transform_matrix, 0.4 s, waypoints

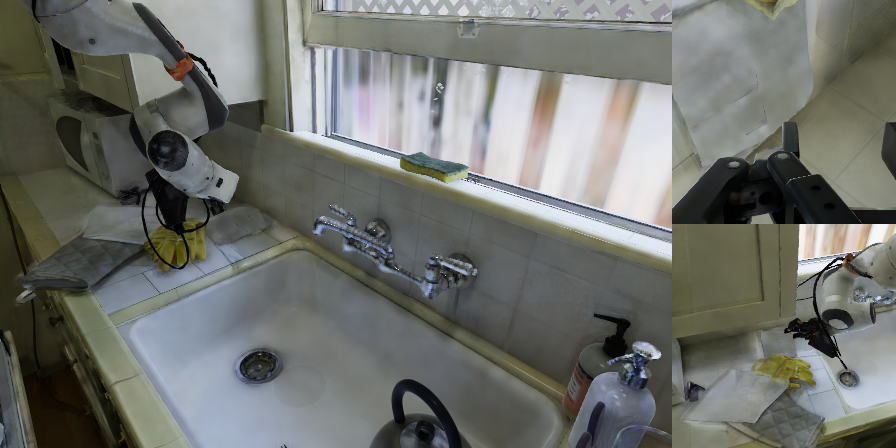R 554 378 129, 48 63 -61, 2 69 72, 50. Camera 169 -542 554, 58 67 -47, 76 -65 1
matrix: -0.878 0.022 0.478 0.554 0.359 0.689 0.629 0.378 -0.316 0.724 -0.613 0.129; gripper: 0.050

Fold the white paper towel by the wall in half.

matrix: -0.874 0.001 0.485 0.539 0.354 0.684 0.637 0.358 -0.332 0.729 -0.599 0.143
